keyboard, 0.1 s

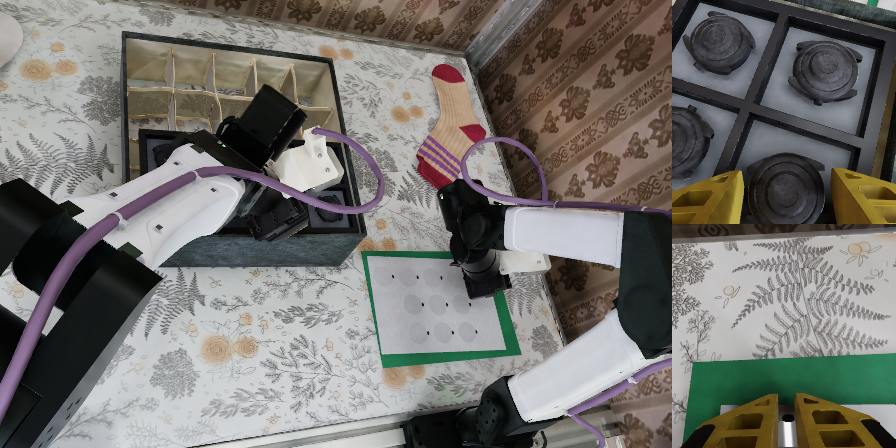R 570 706 348, 71 69 10, 15 0 -99, 6. L 173 615 361, 56 76 34, 51 0 -86, 40. Camera 723, 33 82 46, 93 -38 0

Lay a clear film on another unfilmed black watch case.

R> r1 x6 L> r11 w1 i1 l1 x13
